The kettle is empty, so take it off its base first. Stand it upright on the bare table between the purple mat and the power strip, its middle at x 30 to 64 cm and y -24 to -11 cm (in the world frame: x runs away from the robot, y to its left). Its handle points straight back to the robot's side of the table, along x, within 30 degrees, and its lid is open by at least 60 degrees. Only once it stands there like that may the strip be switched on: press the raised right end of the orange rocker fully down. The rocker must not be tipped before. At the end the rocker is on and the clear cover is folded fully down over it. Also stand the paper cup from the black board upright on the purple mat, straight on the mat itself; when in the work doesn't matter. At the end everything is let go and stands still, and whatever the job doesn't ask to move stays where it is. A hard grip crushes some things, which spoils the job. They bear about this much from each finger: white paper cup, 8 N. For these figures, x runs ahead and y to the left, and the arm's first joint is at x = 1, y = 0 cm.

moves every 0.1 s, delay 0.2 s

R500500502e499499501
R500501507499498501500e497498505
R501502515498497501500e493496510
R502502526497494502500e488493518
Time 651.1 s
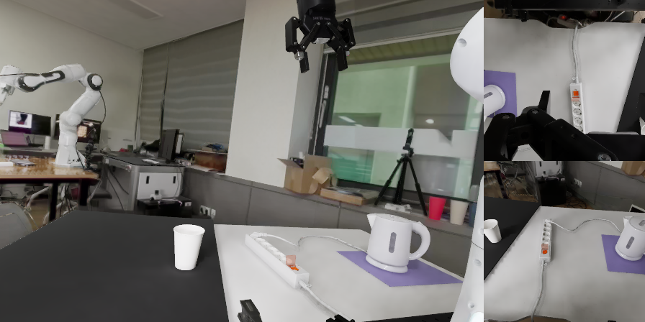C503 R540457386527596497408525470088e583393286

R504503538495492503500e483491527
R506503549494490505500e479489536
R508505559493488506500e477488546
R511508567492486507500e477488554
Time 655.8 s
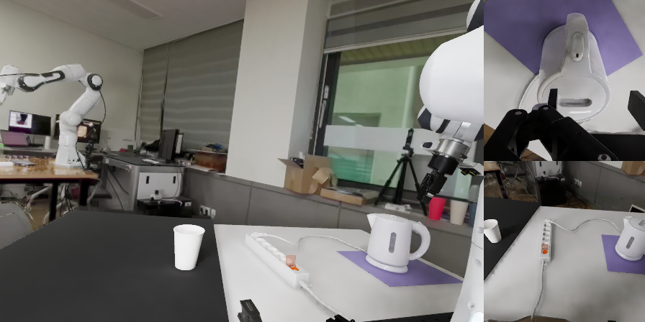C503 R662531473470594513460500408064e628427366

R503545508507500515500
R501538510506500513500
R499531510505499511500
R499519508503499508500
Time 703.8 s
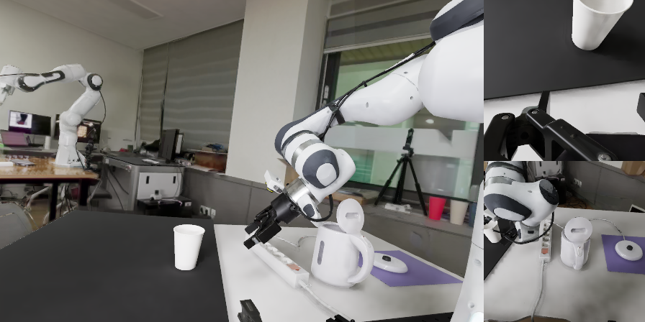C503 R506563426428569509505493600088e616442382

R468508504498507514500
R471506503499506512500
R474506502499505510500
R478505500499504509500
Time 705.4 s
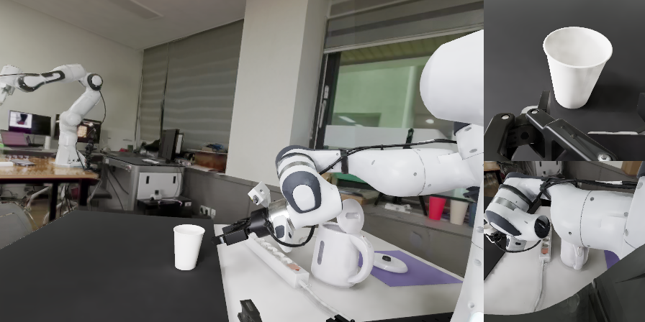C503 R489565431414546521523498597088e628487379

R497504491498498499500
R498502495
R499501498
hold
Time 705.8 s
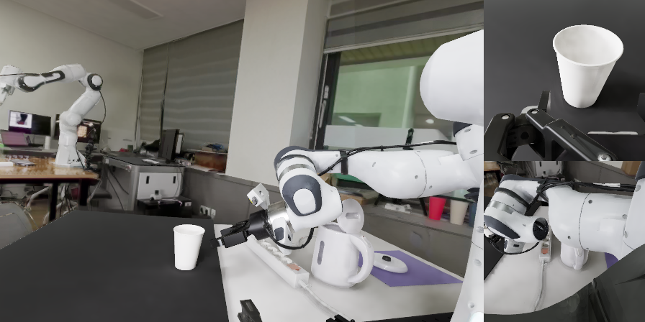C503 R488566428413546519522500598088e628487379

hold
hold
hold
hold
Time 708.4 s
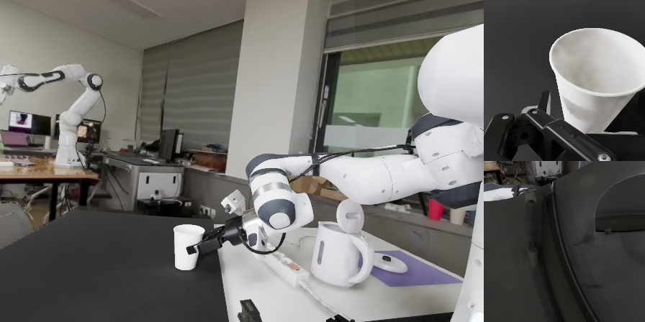C503 R472574432414547517519500598088e612491387

R494507505
R496506505
R497505504
R498505504
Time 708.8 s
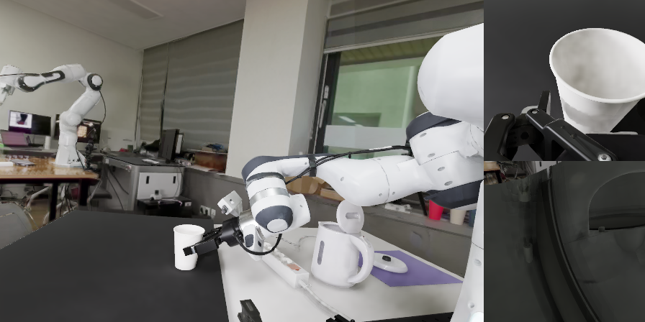C503 R471574432414548517519500598088e611491388

R497505504
R497505503
R498504502
R499503501
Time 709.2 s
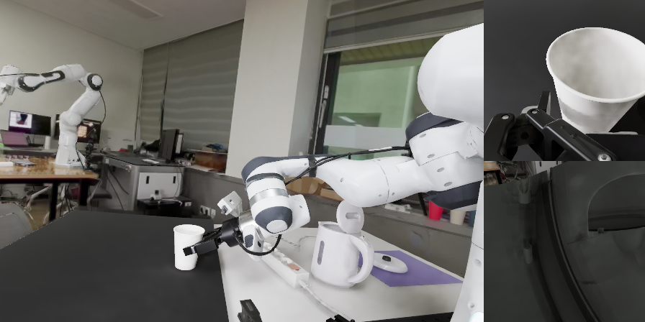C503 R470575433414547517520500598088e611492388

hold
hold
hold
R501499501
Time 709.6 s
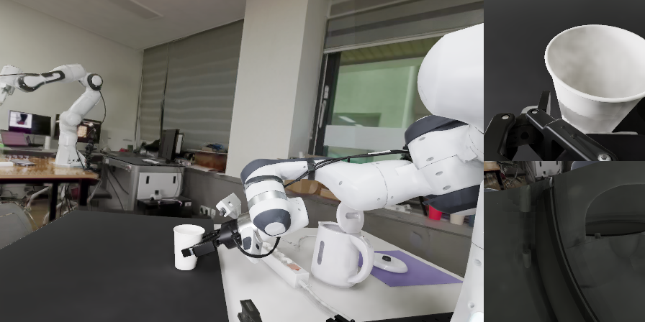C503 R470576433413547518520501598088e610494387

hold
hold
hold
hold
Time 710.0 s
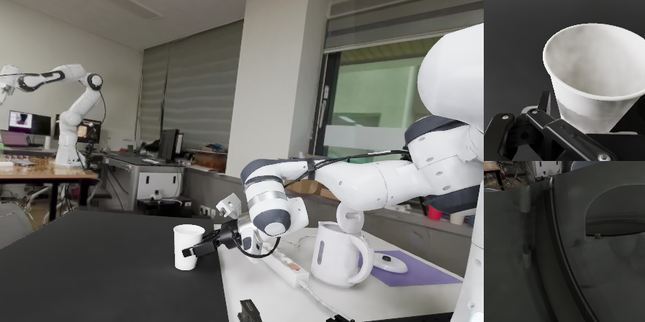C503 R470576433414547518521501598088e610494387

R500498499
R500498499
R500498500
R500498500500500500490
R500498499500500500490
R500498499500499500493
hold
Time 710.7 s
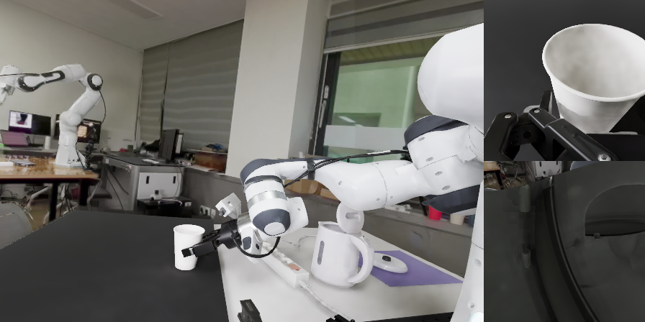C503 R470576433414547518521500598082e610494388

R501493499
R501487499
R501482500
R502480499
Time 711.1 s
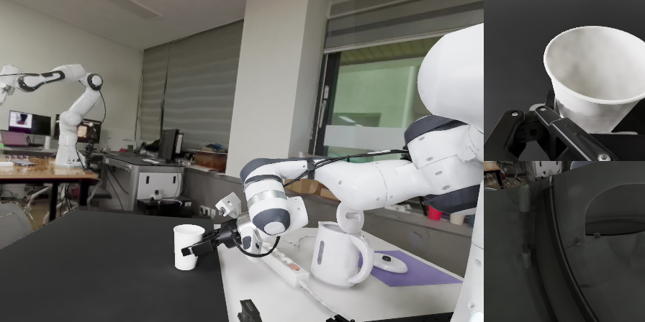C503 R469575433414547518521500598078e610493388

R504480499
R505480498
R505474498
R506468498
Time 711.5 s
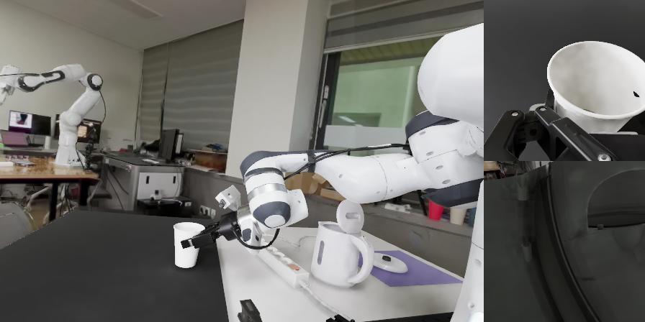C503 R469569433413546518520498598078e610489389

R506464498
R507464498
R509475498
R509486498
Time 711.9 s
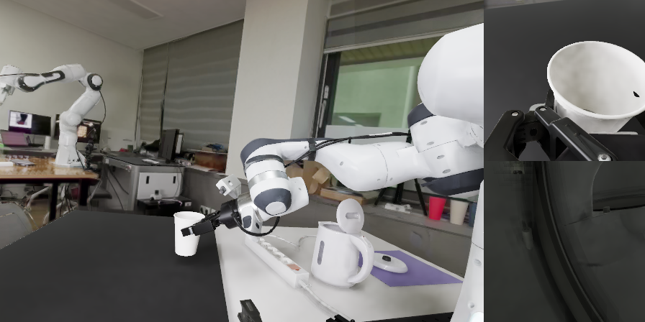C503 R468559433413546518520498598078e611483390

R510495498
R509499498
R508500499
R508500500
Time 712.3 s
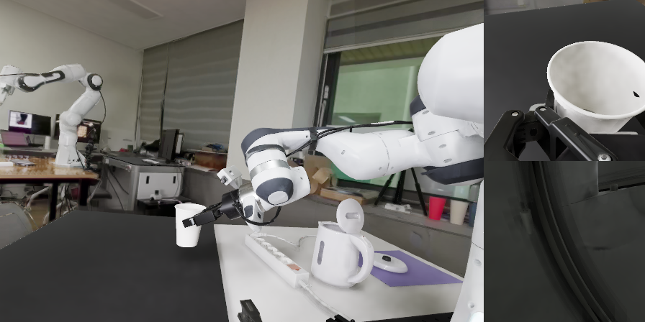C503 R468556433413547518519498598078e611478390

R507500500
R504499500
hold
hold
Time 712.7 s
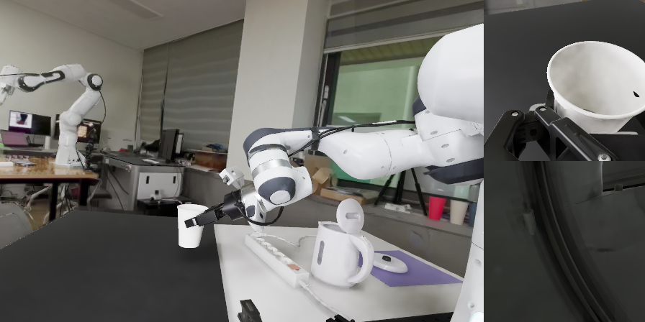C503 R470556433414547518521500598078e612478390

R498499499
R498499500
hold
hold
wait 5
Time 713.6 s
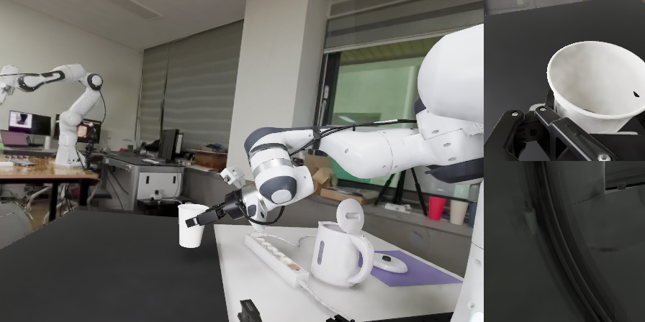C503 R470556433414547518520500598078e613478390

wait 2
R514501495500501500500
R527500490500502500500
R529500488
R538499483501503500500
R543499479502503500500
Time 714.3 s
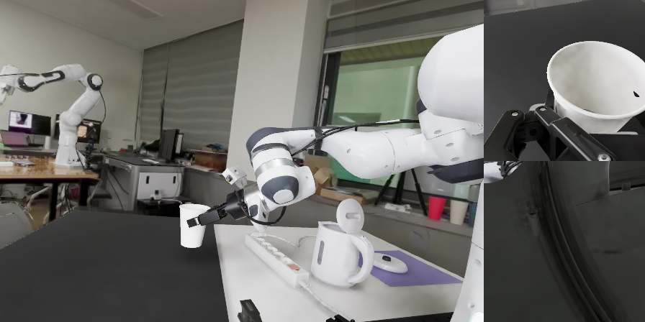C503 R473555432414547518521502598078e616477388

R548498476503503499500
R540497479504502499500e537499475
R540496479504502499500
R541495478504502499500
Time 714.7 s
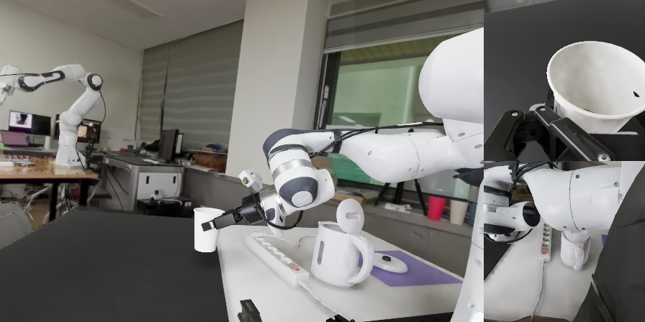C503 R485556428414547520524503597078e626477382

R544494477502503499500
R537493481502503499500
R538492481503503500500
R539492479503502500500
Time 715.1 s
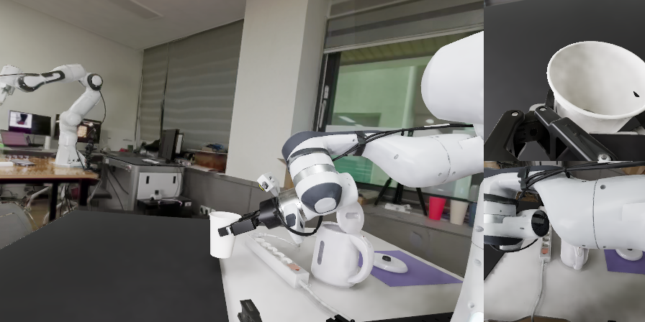C503 R495556423415547522526503597078e635476375

R543492477504502500500
R535491480504501500500
R536489479504500501500
R536489479505500501500
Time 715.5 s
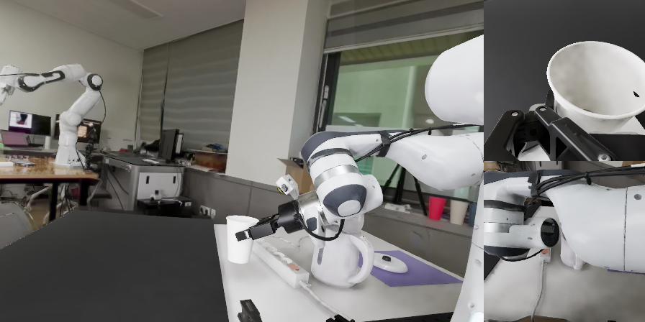C503 R509556418416549525531504595078e645473365

R540490477505500500500
R533490480505500500500
R534489479505500501500
R535489479506500501500
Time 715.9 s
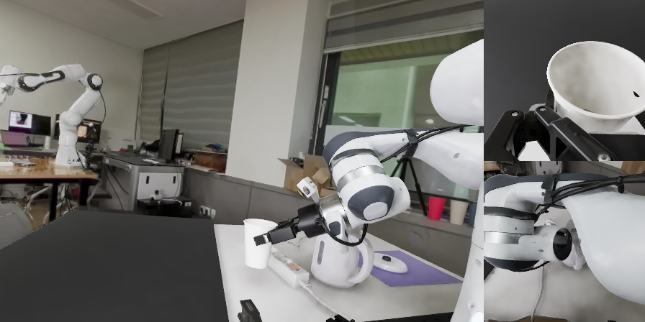C503 R520556413417549527533504594078e652469353

R539489478506500501500
R532489481506500500500
R534488480506500500500
R535488479506499500500
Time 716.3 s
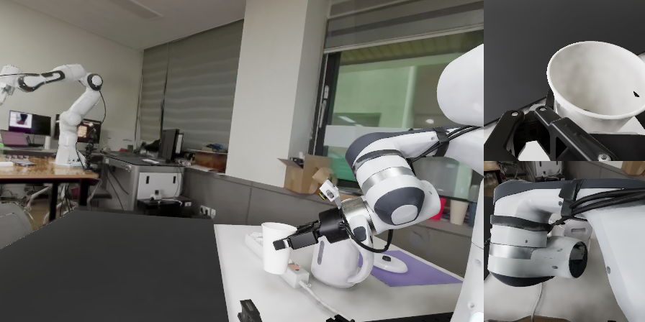C503 R530555409417548529535505593078e657464342

R538489478506499500500
R532490481506499500500
R533490481506500499500
R534490480506500499500
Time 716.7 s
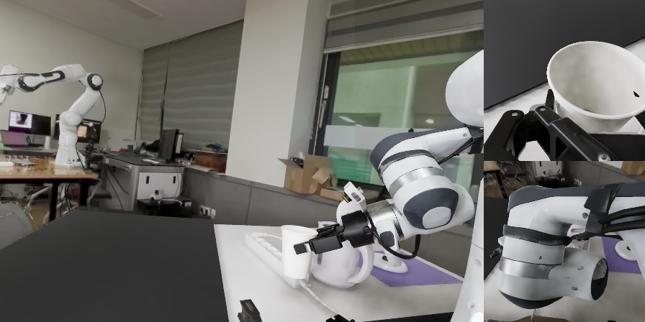C503 R543554404418548531538505592078e660456326

R537491479506500499500
R531491482506499499500
R533492483506499499500
R535492485506500498500
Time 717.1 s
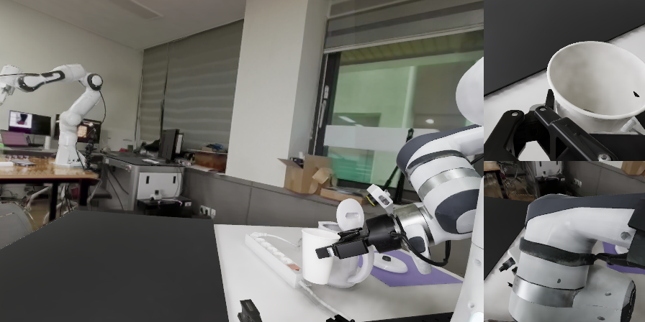C503 R553554400419548533540505591078e659449314

R539492485506500498500
R532493488506500498500e485475468
R534492492506500498500e484476471
R537492496506500498500
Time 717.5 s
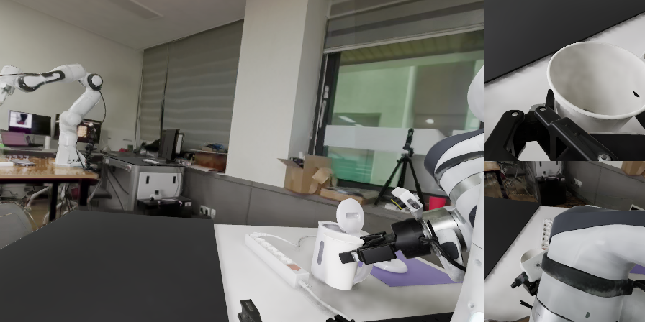C503 R564553395420548535543505590078e655441303

R542492499506501498500
R535493501506501498500
R537493504506501499500
R538493507506501499500
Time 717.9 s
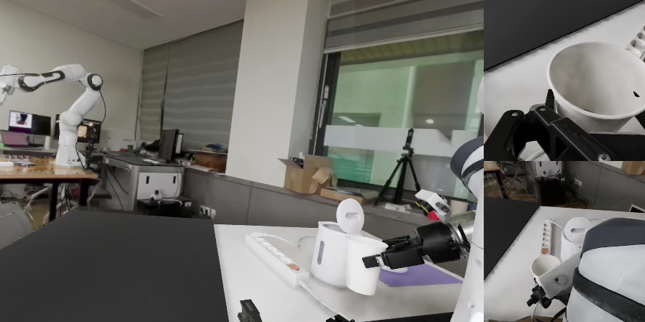C503 R576553393421548538546505589078e651434296

R543493510506502499500
R535493510506502499500
R536493513506502499500e496496495
R537493516506503499500e498497498
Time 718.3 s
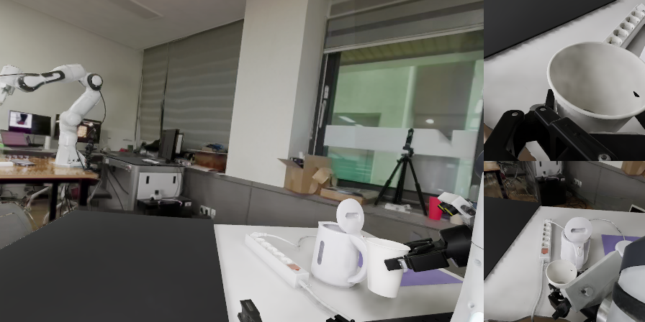C503 R590553394423549541550505587078e648431292

R541494519506503499500
R534495516506502498500
R533496520506502498500
R532497525506502498500
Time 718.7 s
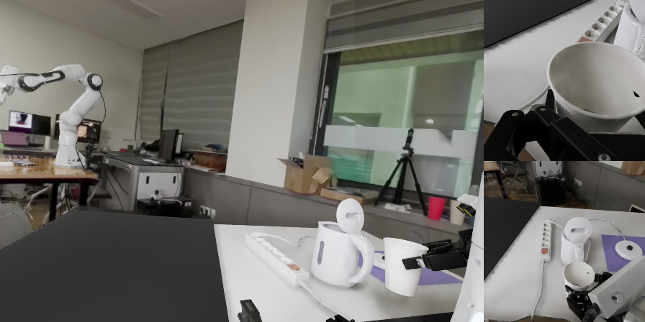C503 R602552397425548546555505584078e647430292

R535498530505502499500
R527498528505501500500
R523500535505502500500
R521502541504503501500
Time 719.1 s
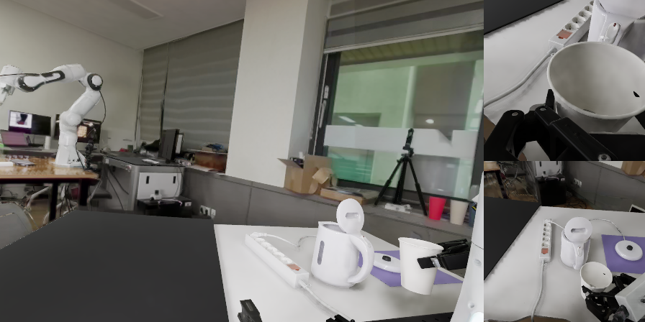C503 R613552401428550549558503582078e648430293

R522504547504504502500e519525523
R517505542504503502500e517523520
R514508544504503501500
R511510546503503501500
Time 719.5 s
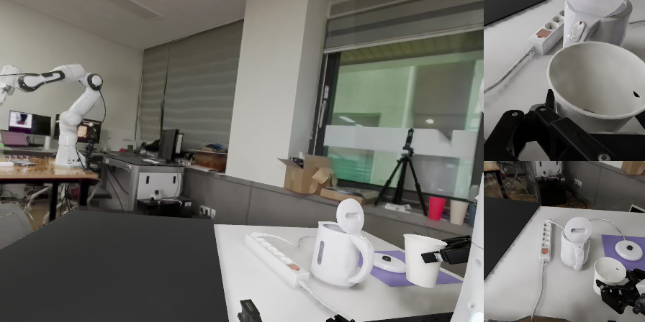C503 R620551410430549552560502580078e650432297

R512512550503504501500
R510513544503504501500
R509515546502504500500
R509517548502504500500
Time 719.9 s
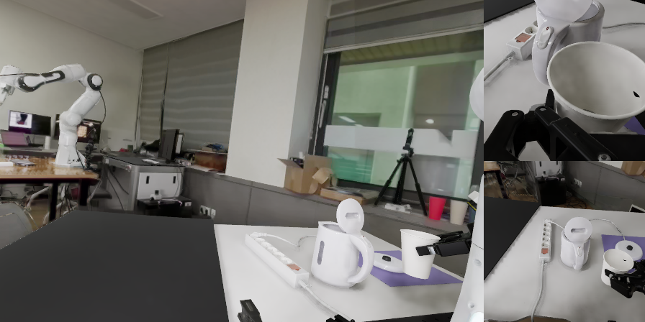C503 R624552422431548554562501579078e654437305

R510518552502505500500
R508517544502504500500
R508518545502505500500
R509519547502505500500
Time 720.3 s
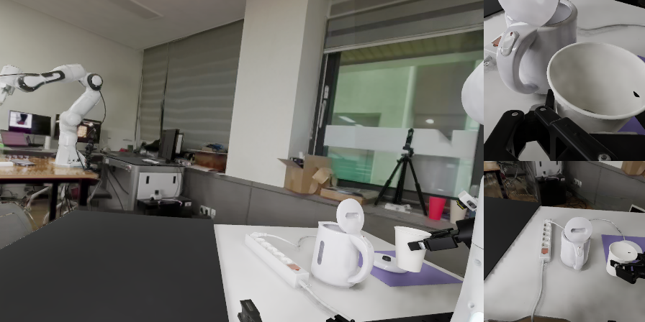C503 R627553434432548555564501577078e657441313

R510520551502505500500e507530536
R508519543501505501500e506527532
R508527542501504500500
R508532539501504500500
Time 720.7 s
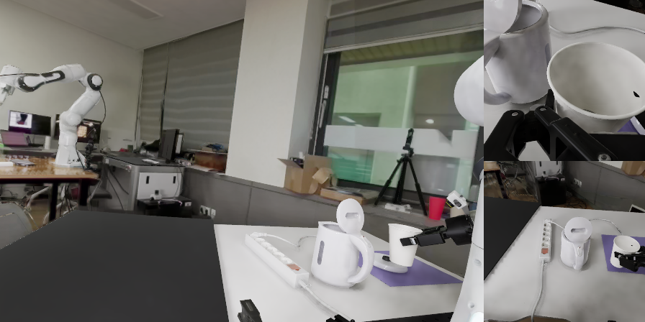C503 R630554446434547558566501575078e658446321

R508534536501504500500
R505538527501504500500
R503540518501504500500
R501540511500503500500
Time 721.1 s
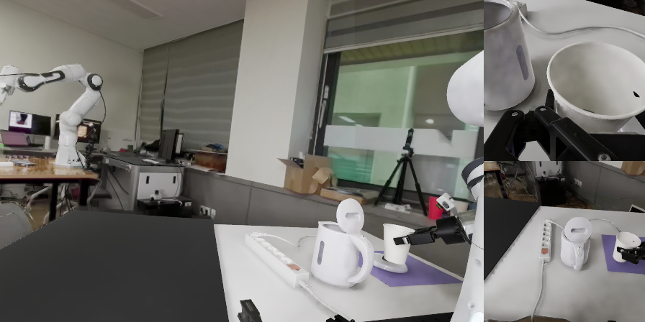C503 R632558456435547559567501574078e659451328

R501535507
R500532505
R499529504
R498528502
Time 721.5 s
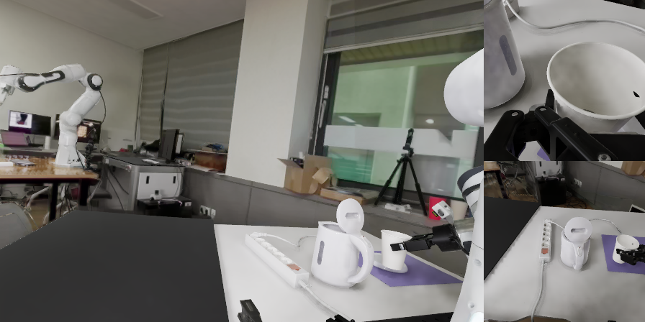C503 R633564458435547560569502572078e659456331

R497529502
R497529501502500497500
R496530501502500497500
R496528501502500497500
